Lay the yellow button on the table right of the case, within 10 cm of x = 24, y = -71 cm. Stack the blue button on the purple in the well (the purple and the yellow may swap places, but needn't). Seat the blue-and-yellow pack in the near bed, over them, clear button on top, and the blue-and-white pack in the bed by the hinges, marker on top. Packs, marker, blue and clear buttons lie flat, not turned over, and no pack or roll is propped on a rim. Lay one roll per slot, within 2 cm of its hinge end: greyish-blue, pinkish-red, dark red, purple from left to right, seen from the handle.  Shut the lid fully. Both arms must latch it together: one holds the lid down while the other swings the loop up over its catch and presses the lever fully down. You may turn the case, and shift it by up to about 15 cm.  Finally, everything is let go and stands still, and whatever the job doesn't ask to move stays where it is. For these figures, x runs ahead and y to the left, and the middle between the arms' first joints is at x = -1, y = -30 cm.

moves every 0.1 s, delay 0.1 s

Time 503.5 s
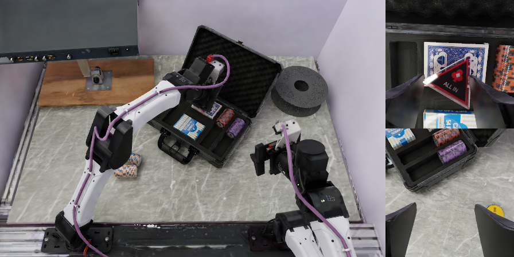C559 R553689347465544583592500539077 L512714407535577554584500446061

L510485507506502495490
L510485506506502495490
L511482504505502495490
L510482502505502496490
L509484500504502496490
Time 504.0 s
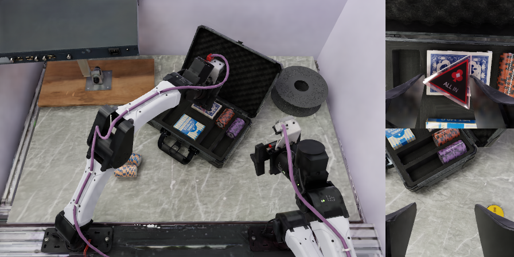C559 R553689347465544583592500539077 L513715409536575556584501446061

L509482500504502496490
L509481500504502496490
L508482499503502496490
L508482499503502496490
L507483498503502497490
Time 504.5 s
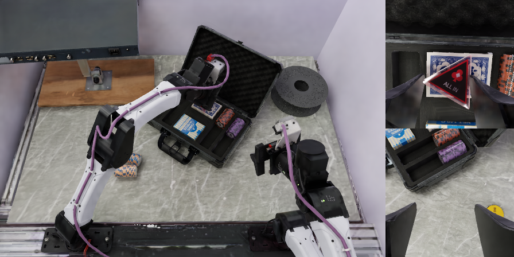C559 R553689347465544583592500539077 L513715410536574556584501445061

L505483499503501497490
L503484499502501497490
L502485499502501498490
L502486499
L501489499
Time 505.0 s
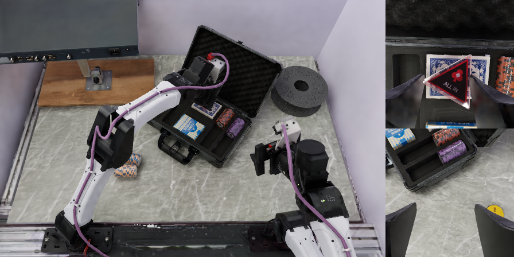C559 R553689347465544583592500539077 L514713410537573557583501445061

L501493499
L501498499
L501502499
L501503499
L500503499
L501502499
L500502499
L500503499
L500503499
L501503499
L500502499
L500502499
L500502500
L499502500
L500508499498500500490
L500513497497500501490
L501516497496500501490
